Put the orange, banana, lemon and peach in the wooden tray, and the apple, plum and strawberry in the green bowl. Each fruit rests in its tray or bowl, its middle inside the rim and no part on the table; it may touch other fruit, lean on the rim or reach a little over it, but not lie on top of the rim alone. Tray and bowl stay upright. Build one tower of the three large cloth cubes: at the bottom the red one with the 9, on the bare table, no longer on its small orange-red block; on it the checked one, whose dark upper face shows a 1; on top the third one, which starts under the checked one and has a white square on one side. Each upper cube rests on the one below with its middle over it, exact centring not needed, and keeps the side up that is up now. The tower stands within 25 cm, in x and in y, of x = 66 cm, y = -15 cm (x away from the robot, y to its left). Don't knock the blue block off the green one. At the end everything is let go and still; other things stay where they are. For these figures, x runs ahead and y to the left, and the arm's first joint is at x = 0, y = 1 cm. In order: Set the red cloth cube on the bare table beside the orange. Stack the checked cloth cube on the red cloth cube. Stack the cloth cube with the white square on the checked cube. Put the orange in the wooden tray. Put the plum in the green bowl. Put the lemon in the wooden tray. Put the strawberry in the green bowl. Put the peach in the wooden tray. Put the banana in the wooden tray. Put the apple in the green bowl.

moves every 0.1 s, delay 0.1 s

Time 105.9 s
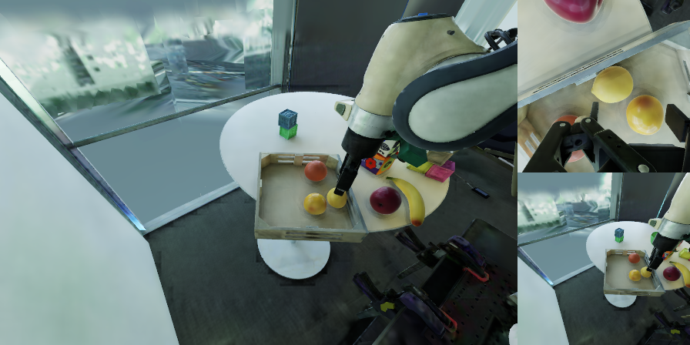C546 R558599333498600497448496414073e622463266

R559496502503523497500
R559497504503524497500
R558498505503524498500
R557498505503525498500
R556499505503526498487
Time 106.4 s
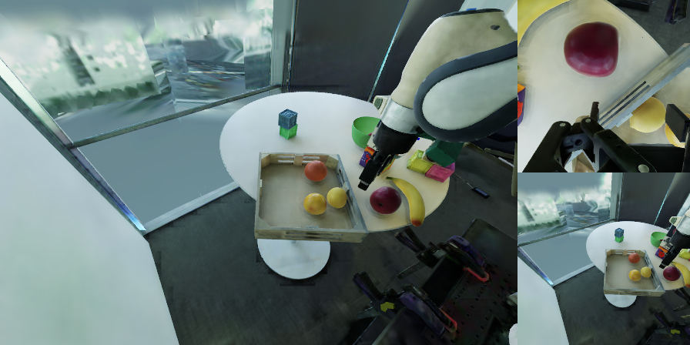C546 R577598336499600498425498434073e620461255

R555500504503526498487
R555501504502526498489
R554501503502527499500e500499485
R553502504502527499500
R552504503502527499500
